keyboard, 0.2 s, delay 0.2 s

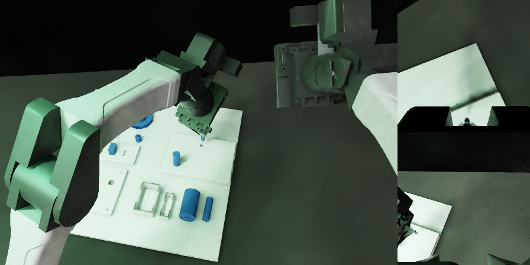R 181 502 478, -10 69 71, 99 2 13, 70. L 6 651 521, 27 87 42, 84 0 -54, 10. Camera 717, 0 78 63, 100 0 0

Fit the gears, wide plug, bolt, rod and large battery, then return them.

R> x1 L> a19 r12 s12 q2 x10
